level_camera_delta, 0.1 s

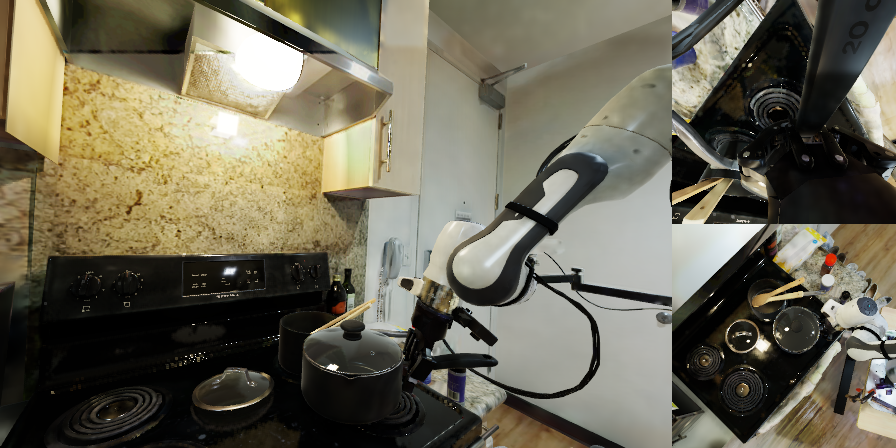R 161 308 554, -29 95 7, -9 4 -99, 29. Camera 373, 0 -1 100, 100 -5 0

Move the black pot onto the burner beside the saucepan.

R543493510496497503471
